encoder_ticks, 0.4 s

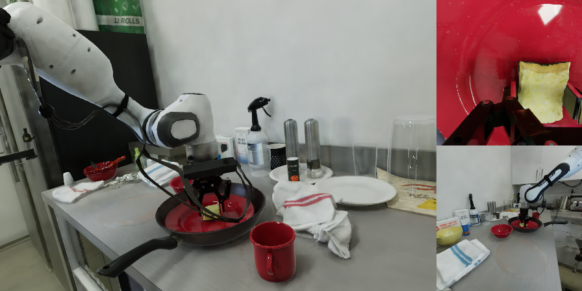R joints -9 30 1 -102 -2 132 -58, 651 -86 25, 0 0 -100, -80 61 0, 48. Camera 205 -622 373, 67 71 -21, 70 -70 -14
1949,2384,2063,883,2026,3555,1387,48

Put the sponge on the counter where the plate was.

1963,2316,2071,844,2024,3525,1404,7
